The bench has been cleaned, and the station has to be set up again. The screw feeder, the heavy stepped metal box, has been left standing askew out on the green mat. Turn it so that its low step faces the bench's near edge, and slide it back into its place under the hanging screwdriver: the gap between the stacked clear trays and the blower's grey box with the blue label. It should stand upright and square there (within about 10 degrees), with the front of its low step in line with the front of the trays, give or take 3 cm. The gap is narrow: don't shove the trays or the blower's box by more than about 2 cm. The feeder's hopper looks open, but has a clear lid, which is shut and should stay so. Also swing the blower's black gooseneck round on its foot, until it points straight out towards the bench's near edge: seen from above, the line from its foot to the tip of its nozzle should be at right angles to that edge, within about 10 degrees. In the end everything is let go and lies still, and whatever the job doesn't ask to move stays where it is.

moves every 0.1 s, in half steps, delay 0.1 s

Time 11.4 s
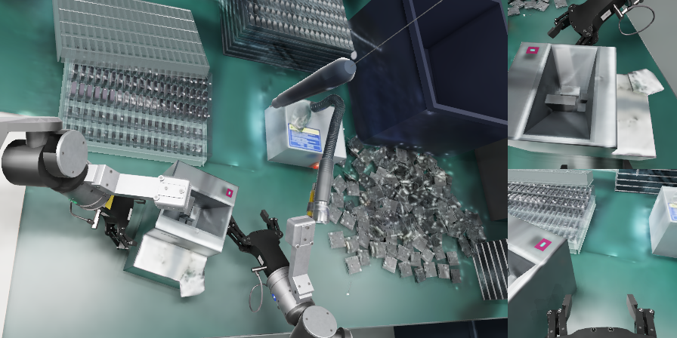C557 R602696298484554583598499520069e589660165 L547697291562578490484500401070e428648279

R515496429501522502500 L499492520501504502500
R514498427501522502500 L499494520
R514496425501524502500 L501492521503504501500
R514494427502524499500e428486441 L502494518501506502500
R514498427501522502500 L503494520
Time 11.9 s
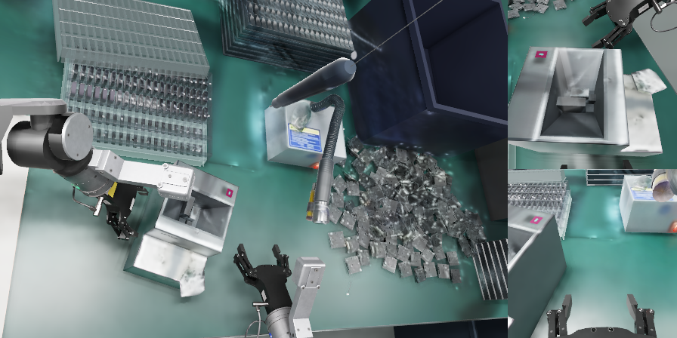C557 R606693281501552585600499499069e577657149 L547695296560579487480500402070e429645282

R514496427501524502500 L505492521501504502500
R515494429500524500500 L506492517501506502500
R512494428501522502500 L506492517
R516494426503524501500 L505494515502504499500
R516494431500522500500 L505494513
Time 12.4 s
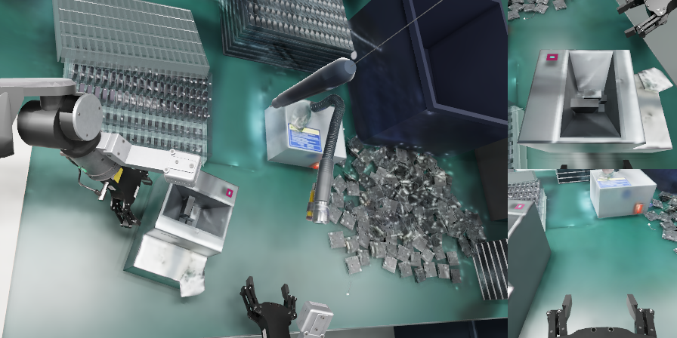C557 R611691263518550584598499479069e560651138 L548694301559579486476500403070e431643286

R507496455498514501500 L503492508
R507492466500512500500 L503492503
R509490465503512501500 L504490499500502500500
R509492465501512502500 L504490499
R509492471500510500500 L504490499
